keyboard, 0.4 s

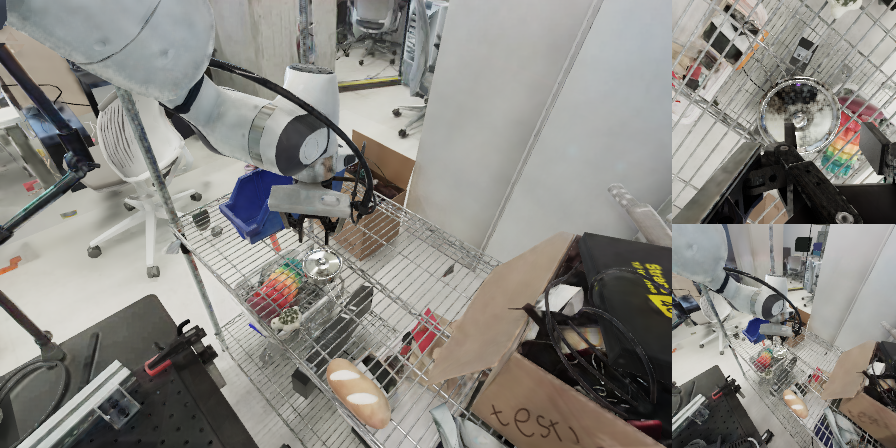R -32 506 515, 0 100 -1, -100 0 9, 52. Camera 636, 2 67 74, 100 -3 0

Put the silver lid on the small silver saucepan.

-
